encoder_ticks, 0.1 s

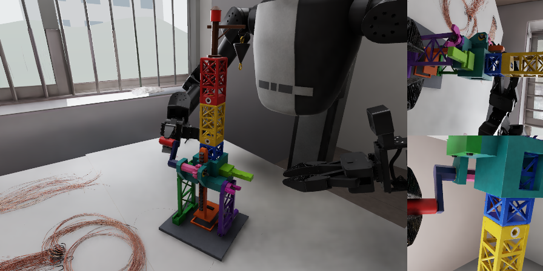R joints -3 -44 31 -99 67 -19 -32, 443 -69 233, 59 78 21, -24 -8 97, 20. L joints 18 94 -50 -121 38 -40 4, 262 176 178, 52 -80 -31, -84 -54 0, 30. Camera 712 435 479, -57 -73 -38, -79 61 1
2013,1544,2401,919,2816,1833,1689,20,2249,3123,1475,674,2477,1593,2089,30

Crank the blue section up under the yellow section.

2048,1535,2401,923,2836,1845,1650,7,2249,3123,1475,674,2477,1593,2089,30
